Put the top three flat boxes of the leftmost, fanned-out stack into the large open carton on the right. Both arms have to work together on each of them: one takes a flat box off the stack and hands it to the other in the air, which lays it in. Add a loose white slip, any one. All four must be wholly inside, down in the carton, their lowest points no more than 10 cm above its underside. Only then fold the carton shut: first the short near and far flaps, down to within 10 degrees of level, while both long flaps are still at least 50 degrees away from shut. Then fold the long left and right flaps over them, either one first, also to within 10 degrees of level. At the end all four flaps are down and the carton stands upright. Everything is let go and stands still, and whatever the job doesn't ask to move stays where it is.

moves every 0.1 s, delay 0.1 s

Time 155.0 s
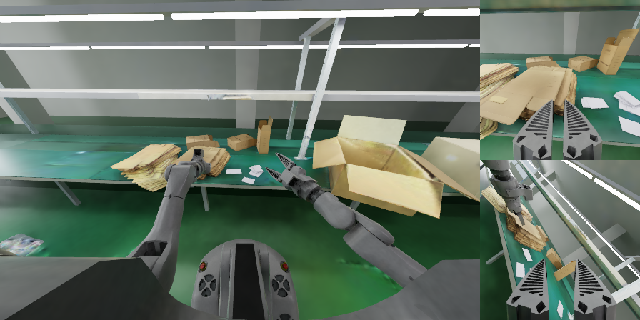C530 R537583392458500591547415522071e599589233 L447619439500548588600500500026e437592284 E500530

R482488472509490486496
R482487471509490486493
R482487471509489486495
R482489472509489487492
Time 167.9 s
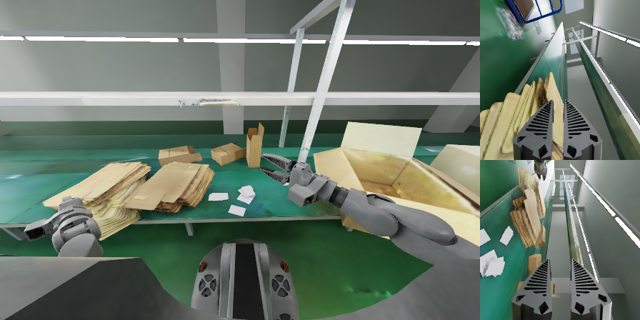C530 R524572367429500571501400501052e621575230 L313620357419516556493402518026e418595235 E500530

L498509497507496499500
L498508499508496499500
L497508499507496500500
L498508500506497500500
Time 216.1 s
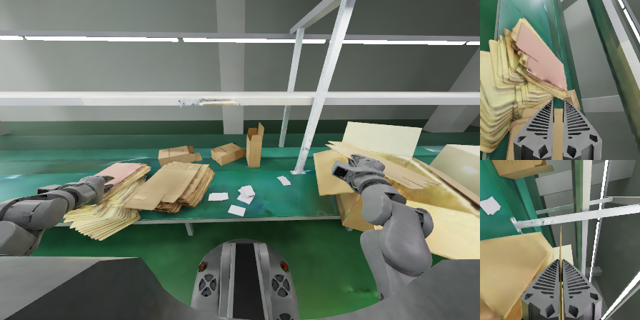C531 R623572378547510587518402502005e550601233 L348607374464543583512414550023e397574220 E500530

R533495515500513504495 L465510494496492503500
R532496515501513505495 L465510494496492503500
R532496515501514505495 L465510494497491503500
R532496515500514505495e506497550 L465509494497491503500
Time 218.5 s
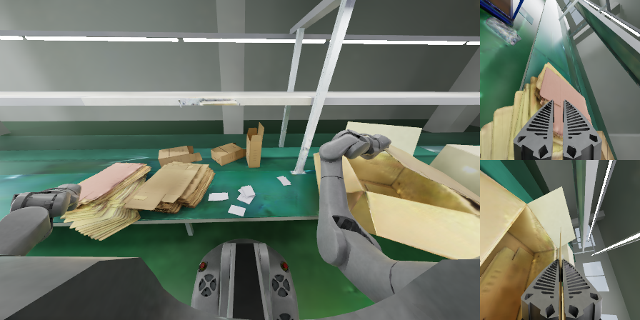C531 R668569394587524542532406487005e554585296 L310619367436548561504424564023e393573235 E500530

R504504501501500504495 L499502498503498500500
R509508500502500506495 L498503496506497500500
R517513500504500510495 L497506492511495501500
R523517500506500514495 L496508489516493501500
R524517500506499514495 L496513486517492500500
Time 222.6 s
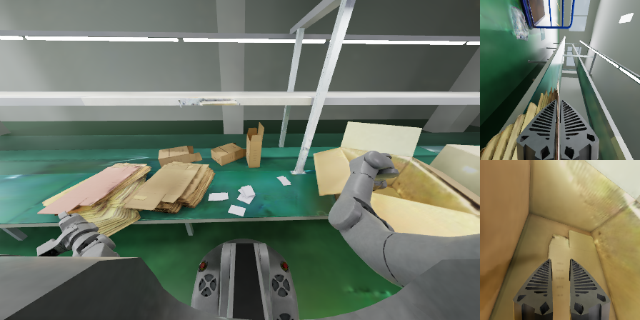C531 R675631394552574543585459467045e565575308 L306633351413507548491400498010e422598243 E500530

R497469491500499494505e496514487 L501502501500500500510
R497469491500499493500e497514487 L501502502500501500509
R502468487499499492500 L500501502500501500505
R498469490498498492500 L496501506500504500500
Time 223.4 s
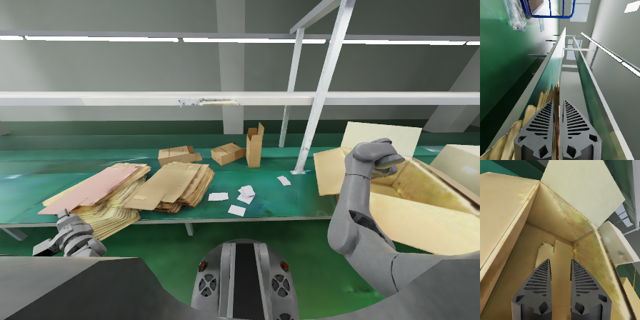C531 R672605389565562545575439475053e562584299 L302634356419506558491400498022e417595242 E500530

R492472499494493487500 L496500504
R490474500493491486500 L499500502500501500486
R489475500491491485500e494510486 L500499502501501500486
R489476501491491484500e492509487 L500500501500501500485
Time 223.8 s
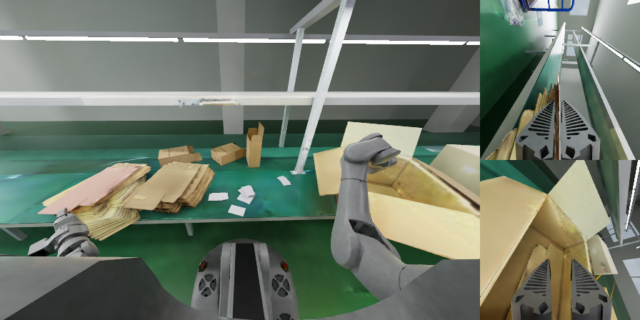C531 R669592389572552546563423489053e562588294 L301634357420505560492400498006e414594242 E500530

R484478505491489485500 L500500500500500500493
R486479503491490486500
R490480501492492487500
R493485500494494490500e493504492
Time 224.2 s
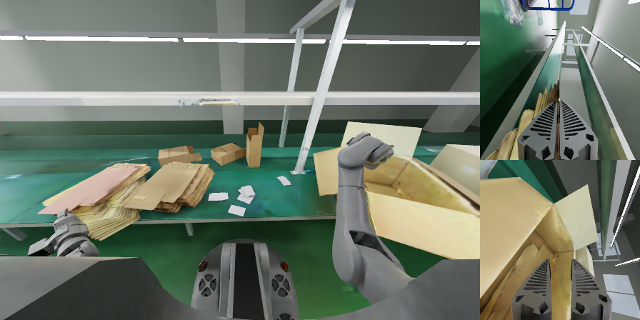C531 R663583391575543551547412506053e561591289 L301634356420505560492400498003e414594242 E500530

R494488500495495492500e489502495
R491491502495495493500
R494492501496496494500
R495494501496496495500
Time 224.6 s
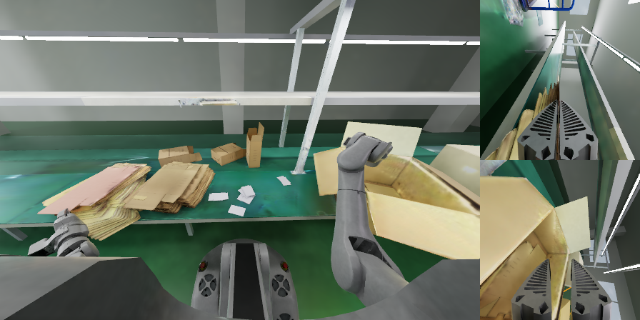C531 R661578391575538553537408513053e559592286 L301634356420505560492400498003e414594242 E500530

R496494500497497495500e488499499
R497495500498498496500e484498501
R494498502498497498500
R496495501498498497500
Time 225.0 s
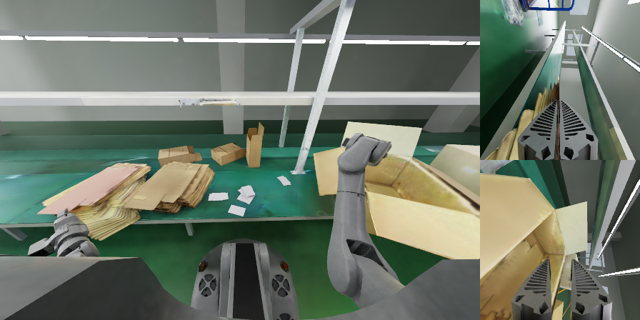C531 R660576391575536555532407517053e556593285 L301634356420505560492400498003e414594242 E500530

R497495500497498496500e492499500
R497497500497498497500e489498501
R498500501
hold
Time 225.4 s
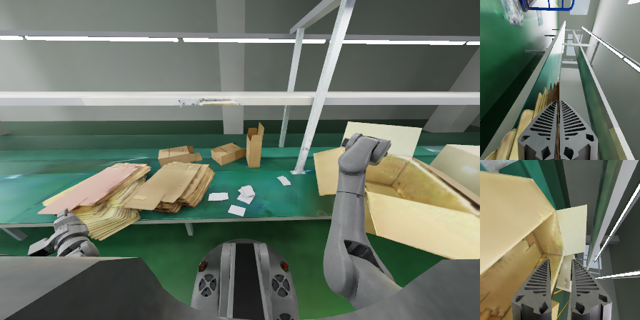C531 R659575391576535555529406520053e554592285 L301634357420505560492400498003e414594242 E500530

hold
hold
hold
hold
hold
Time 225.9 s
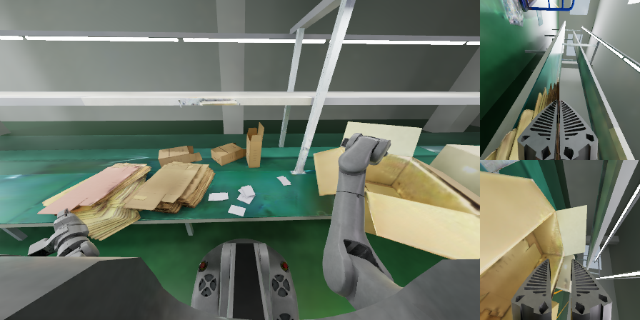C531 R659574391576535555528406520053e554593285 L301634357420505560492400498003e414594242 E500530

hold
R494499502501498500500 L500496499
R488498503501496500500 L500491498
R476501507502491499500 L499484495
R467501510502487498500 L498477493
R464502509502486498500 L502476495500501500497
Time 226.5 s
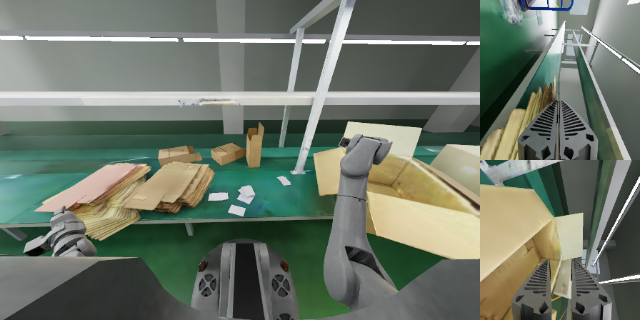C531 R651572394570531565525405520053e554595280 L301627356420505560492400497003e415594238 E500530

R464500509502486498500 L507478498499502500497
R464500509502486498500 L515481502499504500497
R464500509502486498500 L521482506500505501497
R463500509502486498500 L526484509500506501497
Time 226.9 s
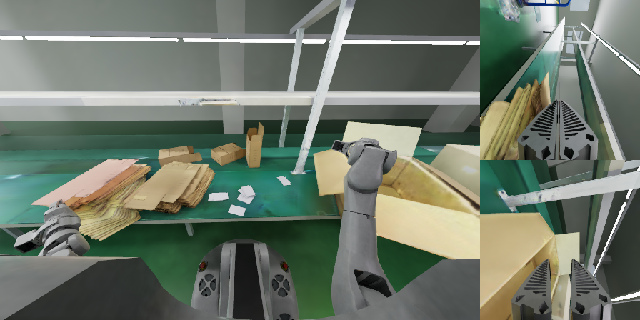C531 R637571398556527578518404520053e554599271 L306617357423504564492400497003e415593232 E500530

R463500509503486498500 L530486512499507500497
R463500509503486498500 L531486512499508500497
R464501508502487497500 L531485513499508501497
R466500506502487497500 L531486513499508501497
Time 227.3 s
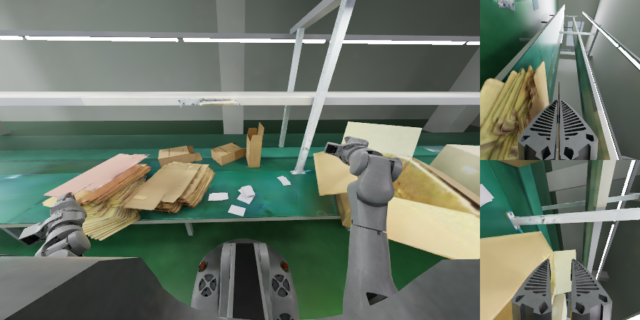C531 R622569402541521589512402517053e556601263 L318611362430504571492400498003e417593227 E500530

R464501505502486498500 L531486513499508501497
R466501503502487498500 L531487513499507501497
R466502501502487499500 L532487513500507501497
R466503499502487499500 L532486513500508501497
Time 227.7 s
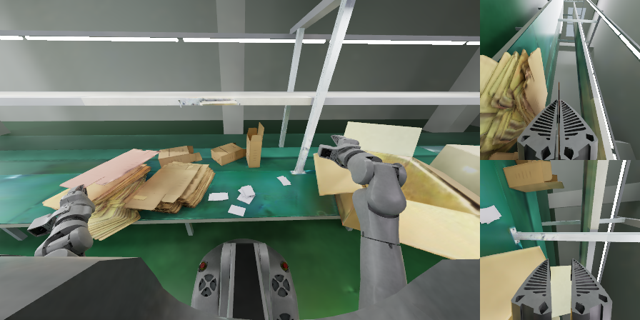C531 R607567403523516596507401515053e560603256 L330604367437503578493400498003e417592223 E500530

R466503497501488499500 L532488513499508501497
R465503494501488499496 L533489512499508500497
R466503493502488499500e517502480 L533489512499509500497
R466505491501488499500e517501478 L534490512500509501497
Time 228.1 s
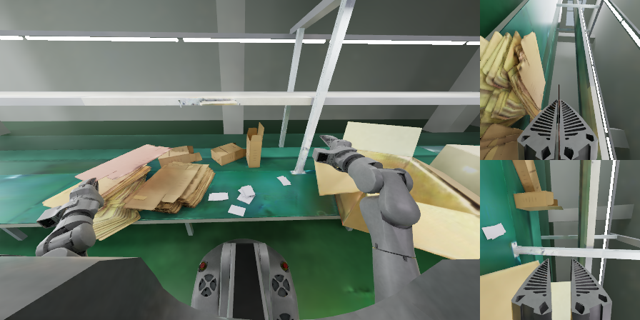C531 R594567402506512599503401512050e564603250 L342598372446503584493400499003e417591220 E500530

R467506489501488499500 L534491512500509501497
R467505486501488500500 L535491512500509501497
R466507484501488500500 L535492511499509501497
R466506483501488500500 L536494511499509500497
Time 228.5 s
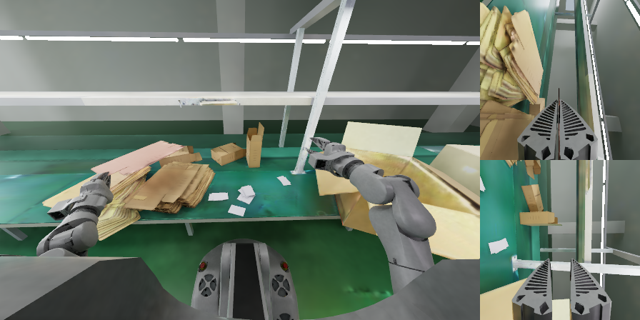C531 R580567397490509599501400509050e568603243 L356594376456502590494400499003e416589217 E500530

R466507483500489500500 L536494511500510500497
R467506483500489500500 L537495510500510501497
R467506482501488501500 L536494510500510501497
R467506482501489501500 L537494510500510501497
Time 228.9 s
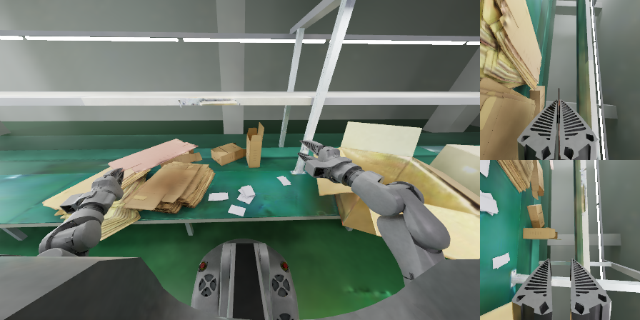C531 R567567390474507596500400507050e572603237 L370591380468501595494400499003e415588216 E500530

R467509483500489500500 L537495510500510501497
R466507483501488500500e514496486 L537495510499510501497
R467507483501488501500e515496488 L537495510499509501497
R467509482500489501500 L538495509500509501497
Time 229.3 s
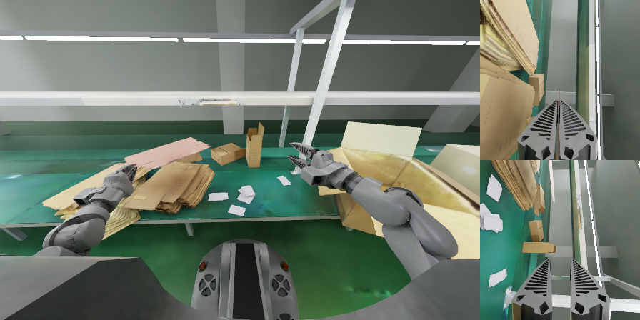C531 R554568383459504591500400504050e575602232 L384588384480501598496400500003e412586216 E500530

R466508482500489500500 L537495509500510501497
R466507482500488501500 L537495510500510501497
R466507482500488501500 L537495510500510501497
R466507482501489501500 L537494510500510501497
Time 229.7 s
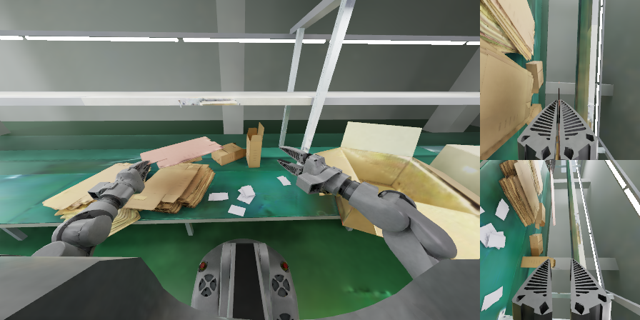C531 R540570376445502583500400503050e579601231 L398586388493500600496400500003e410585217 E500530

R466506482501489501500 L537494510500510501497
R468506483500489501500e512497501 L537493509500510501497
R469505484500489501500e513498503 L536494509500510501497
R478504488500492500500 L536494510500510501497
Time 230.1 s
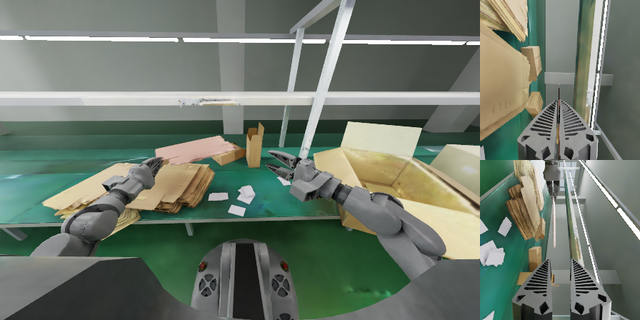C531 R527571370433500574500400501050e582600231 L412583392507499600497400500003e407584221 E500530

R486502492500495500500 L536495510500509501497
R492501496500497501500 L535495510500509501497
R496501498 L535495509499510501497
R498501499 L535496509499510501497
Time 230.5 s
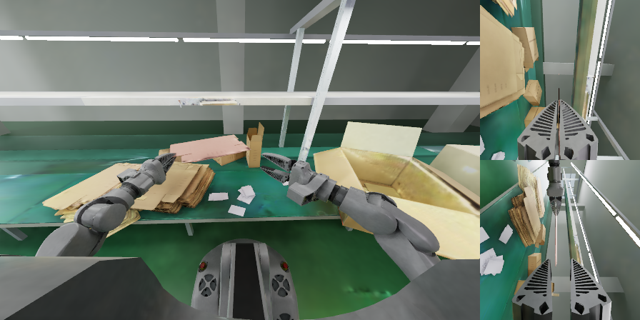C531 R524572368430500571500400500050e583600231 L427580396520499598498400500003e404584227 E500530

R498501499 L535495510500509501497e496501518
R498501499 L534495510500509501497
R498500499 L534494510500509501497
L534494509500509501497
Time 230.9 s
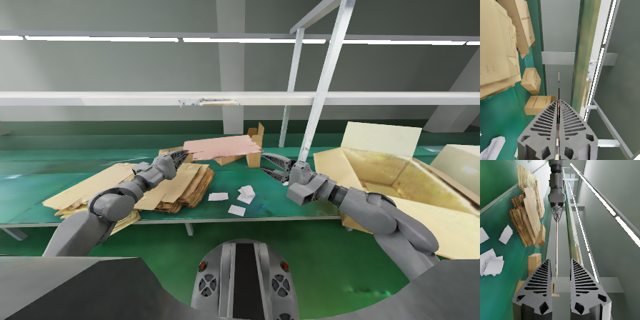C531 R524572368430500571501400500050e583600231 L441577399532499595499400500003e402584234 E500530

L534494509500510501497
L532495509500509501497
L527495509500508501497
L520496506500506501497
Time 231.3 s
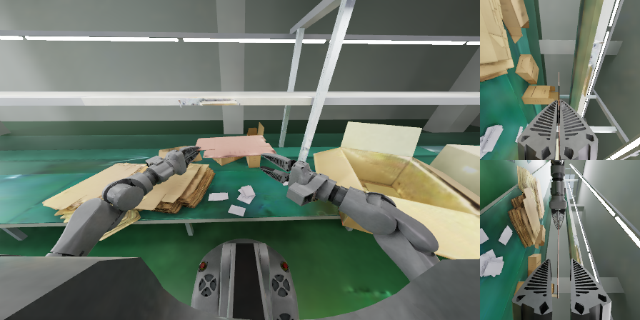C531 R524572367430500571501400501050e583600231 L454575403544499590499400500003e400583242 E500530

L516498505500504501497
L516499504500504501497
L513499504500504501497
L510500503500503500497
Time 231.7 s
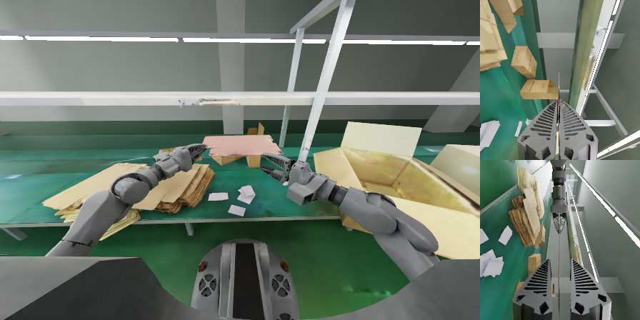C531 R523572367430500571501400501050e583600231 L460573404549499587500400499003e400582247 E500530

L508501502500503500497
L507501502
L506500502500502501497
L506501501
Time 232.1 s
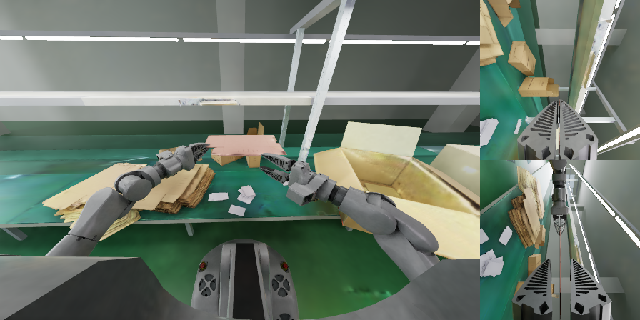C531 R523572367430500571501400501050e583600231 L463573405551499586500400499003e400582250 E500530

L507502501499502500497
L506502501
L503502501
L502503500
